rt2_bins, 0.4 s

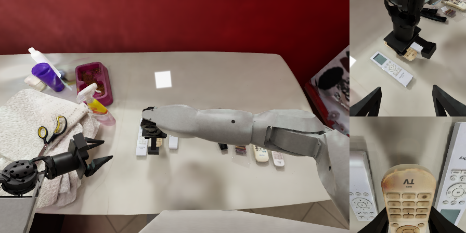R 431 139 62, 8 -1 -100, 2 100 -1, 44. L 307 287 254, 46 -67 -59, -83 -57 0, 61. Base. Head 0 64. Camera 161 58 811, 43 0 -90, 0 -100 0

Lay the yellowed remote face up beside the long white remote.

0 128 128 122 128 128 128 255 129 127 129 125 126 131 80 128 128 128 128 128
